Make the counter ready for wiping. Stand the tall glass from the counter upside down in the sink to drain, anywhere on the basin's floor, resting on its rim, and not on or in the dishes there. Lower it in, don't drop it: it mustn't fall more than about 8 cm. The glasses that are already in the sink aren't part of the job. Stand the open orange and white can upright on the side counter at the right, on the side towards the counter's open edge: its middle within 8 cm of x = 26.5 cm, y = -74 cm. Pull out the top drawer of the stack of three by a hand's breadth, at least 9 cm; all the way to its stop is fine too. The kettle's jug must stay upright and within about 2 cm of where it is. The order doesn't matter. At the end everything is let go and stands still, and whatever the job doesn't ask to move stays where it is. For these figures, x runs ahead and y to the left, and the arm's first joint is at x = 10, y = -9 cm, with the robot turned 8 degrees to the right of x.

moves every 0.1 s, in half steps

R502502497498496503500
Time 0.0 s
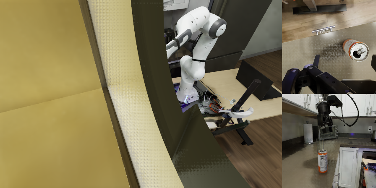C545 R512666428520598502515499401087e605572476

R502504494497492508500
R504510486492482519500
R507516478488472528500
R514520476486464539500
R521520476483460544500
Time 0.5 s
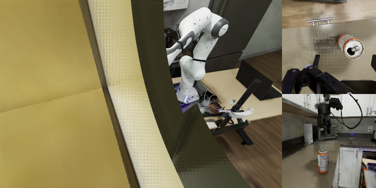C545 R511669423509600499527497404087e609573478

R525518476482456548500
R527518477481456550500
R528516480480458549500
R527516482479460546500
R522512488483468537500
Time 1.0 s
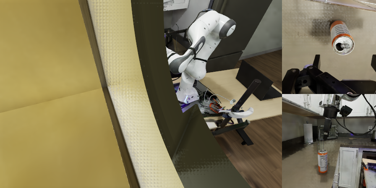C545 R514674417483598488552498414087e622575484

R518506495487474527500
R512500501491484518500
R506494502493490510500
R502494501496494507500
R499492502495496504500
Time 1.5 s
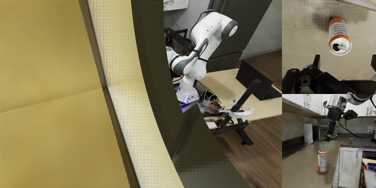C545 R516675417476596484558501419087e627577488

R499494502495496504500
R499494502495498504500
R502496501
R502496501
hold
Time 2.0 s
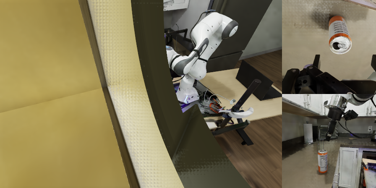C545 R516674417475595482559500419087e628578488

hold
hold
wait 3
R497510498
R495518497
R490544493
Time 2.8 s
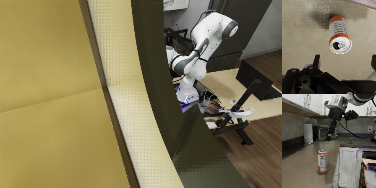C545 R516675417474595481559500419087e628578488

R484566487
R479588484
R477602480
R476602479
R477598477
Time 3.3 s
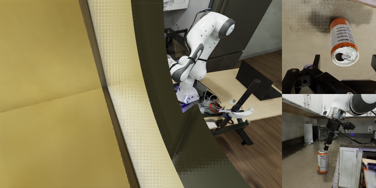C545 R513688416474595481558500419087e618575483

R479580477
R481566478
R486548481
R487534484
R488520485
